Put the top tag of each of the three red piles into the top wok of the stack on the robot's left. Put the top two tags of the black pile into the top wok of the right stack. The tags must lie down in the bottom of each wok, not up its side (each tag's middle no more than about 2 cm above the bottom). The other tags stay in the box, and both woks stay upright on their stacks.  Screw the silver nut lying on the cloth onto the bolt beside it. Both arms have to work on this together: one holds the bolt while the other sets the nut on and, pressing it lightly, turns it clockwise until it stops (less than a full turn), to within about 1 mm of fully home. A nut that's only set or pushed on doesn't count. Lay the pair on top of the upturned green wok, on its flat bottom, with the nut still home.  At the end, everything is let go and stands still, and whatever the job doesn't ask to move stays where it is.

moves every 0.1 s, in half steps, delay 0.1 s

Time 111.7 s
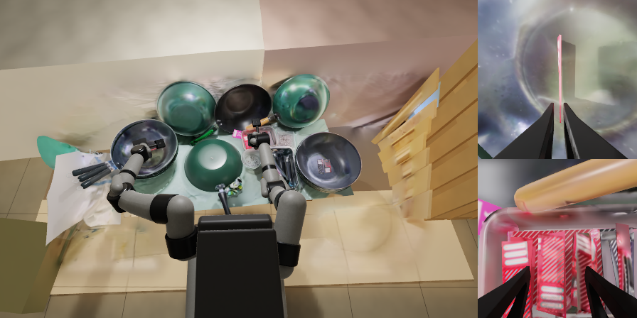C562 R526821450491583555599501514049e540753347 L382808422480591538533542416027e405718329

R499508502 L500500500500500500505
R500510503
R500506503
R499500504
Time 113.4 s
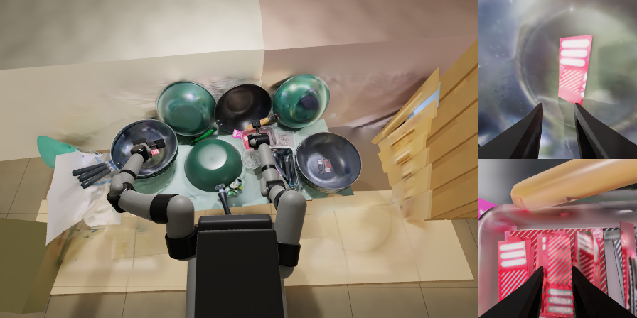C562 R526823450491583555599501514028e540752347 L382808422480591538533542416032e405718329

R501502498500500500495
R500502497500500500505
hold
hold
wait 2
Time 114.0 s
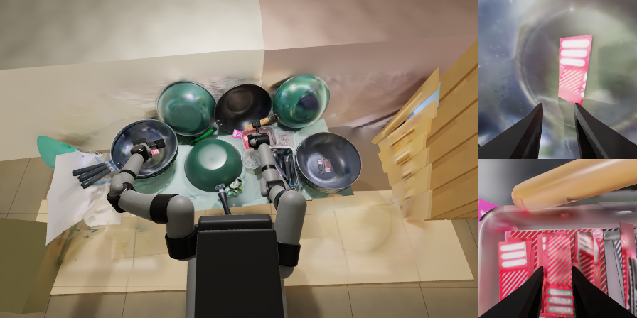C562 R526823450491583555599501514028e540752347 L382808422480591538533542416032e405717328

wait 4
R500496500 L510482497504508498500
R500492500 L521466493507514498500
R503484500 L528450486510520497500
R503482500 L529438485512524497500
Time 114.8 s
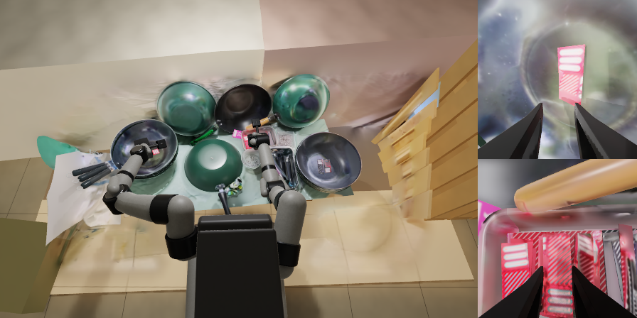C562 R526821451491583555599502514028e540753347 L386804421486589543526545414032e402713324

R501486498 L523440490512522497500
R498468496 L527436488512524497500
R498448493 L542434482514530495500
R491424488497488508500 L558434484516534495500
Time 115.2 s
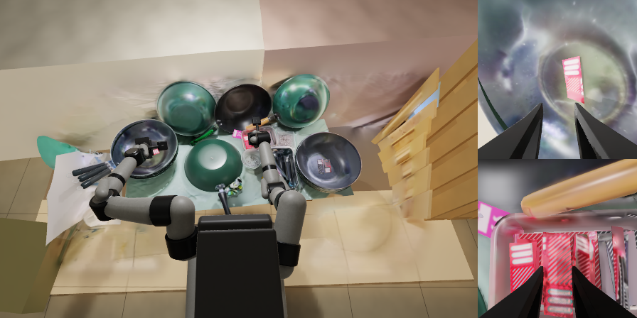C562 R525816450491583555599502514028e541754346 L393793419496586552512552415032e398705318

R482414478493478515500 L557438486515534497500
R478424476492476517500e534496499 L559454485512532497500
R476434476492478517500 L557466488512528497500
R473446482495482514500 L547476491510522497500
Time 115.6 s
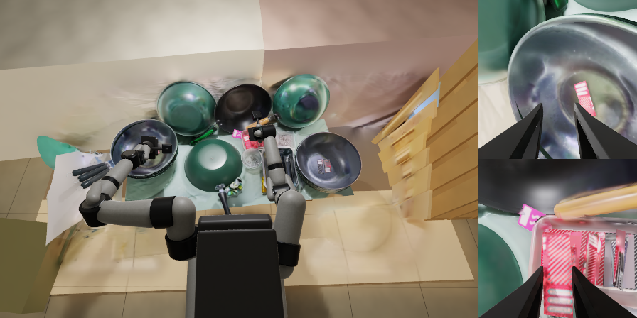C562 R520799445472584547595515528028e547754344 L407781417514579560493562421032e396698312

R466458479496482512500 L554484489510522497500
R451466472493478515500 L565486492512526497500
R454472474495480514500 L560490491510522497500
R456476476496482512500 L557492491508522496500
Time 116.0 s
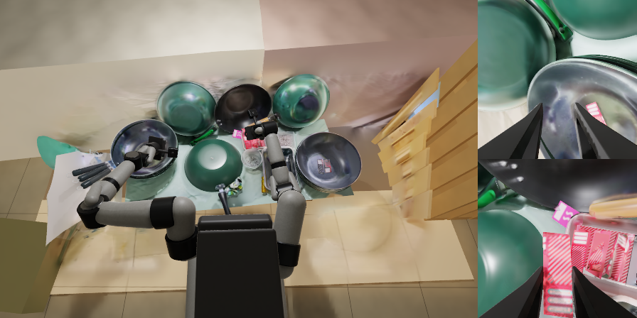C562 R512792440458582540588526539028e550753345 L418778415525574563482567428032e396697311

R442482470495480514500 L566492490511526496500
R439488468493480515500 L563494493511524496500
R440488469493482515500 L570496491508524496500
R442486467495480514500 L576496490509524495500
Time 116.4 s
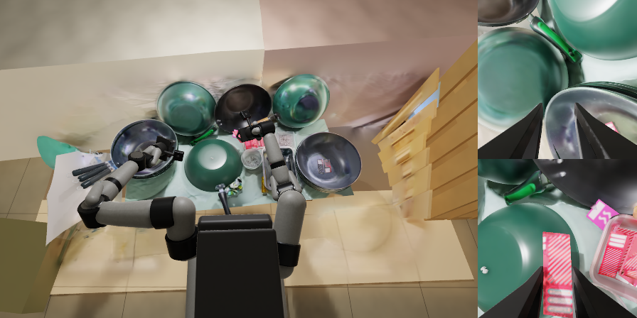C562 R501790434446578530580537548028e551752345 L430776415536568564472573438032e396698311

R439486468495480514500e513482510 L571498490509524495500
R440484469495482514500e511480511 L569500490508524496500
R447486477496484512500 L571500490508526496500
R450492476496484512500 L571498490509526495500
